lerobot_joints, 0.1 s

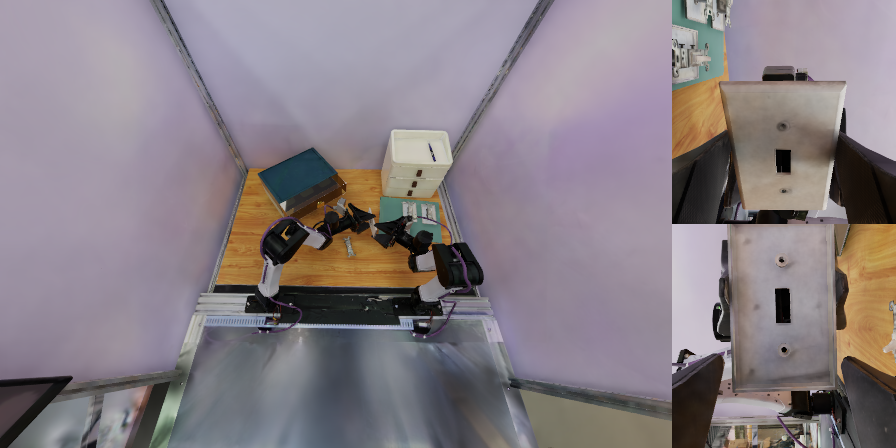R joints 3 90 12 78 -49 91, 279 -137 156, 61 79 -1, -2 0 -100, 85. L joints -42 118 55 63 19 -89, 334 -115 153, 48 -88 -2, 0 -2 100, 69. Camera -158 25 954, 50 1 -86, 2 -100 0
{"right_j1.pos": 3.4, "right_j2.pos": 90.0, "right_j3.pos": 12.0, "right_j4.pos": 78.0, "right_j5.pos": -48.9, "right_j6.pos": 91.0, "right_grip.pos": 99, "left_j1.pos": -42.1, "left_j2.pos": 118.3, "left_j3.pos": 54.5, "left_j4.pos": 62.8, "left_j5.pos": 19.3, "left_j6.pos": -88.6, "left_grip.pos": 81}

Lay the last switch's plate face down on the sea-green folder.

{"right_j1.pos": 4.1, "right_j2.pos": 91.1, "right_j3.pos": 11.9, "right_j4.pos": 79.5, "right_j5.pos": -48.0, "right_j6.pos": 91.7, "right_grip.pos": 100, "left_j1.pos": -42.1, "left_j2.pos": 118.3, "left_j3.pos": 54.5, "left_j4.pos": 62.8, "left_j5.pos": 19.3, "left_j6.pos": -88.6, "left_grip.pos": 66}
